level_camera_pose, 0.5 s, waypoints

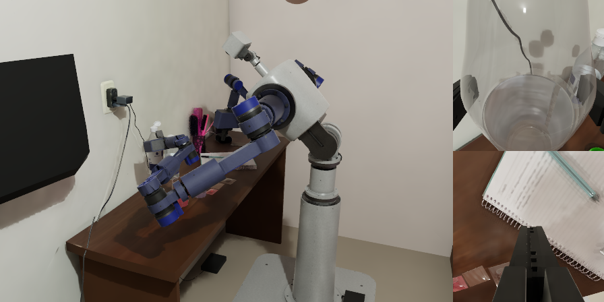R -16 685 2068, -25 97 5, 77 16 62, 0. L -300 602 1727, -49 34 80, 85 -1 52, 65. Base. Camera 847, 0 34 94, 100 0 0
R496671767475597505577516562000 L425651682451534580585499552065 B500500500

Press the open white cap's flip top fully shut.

R484661754464593503556519580000 L425638681460533585590499543024
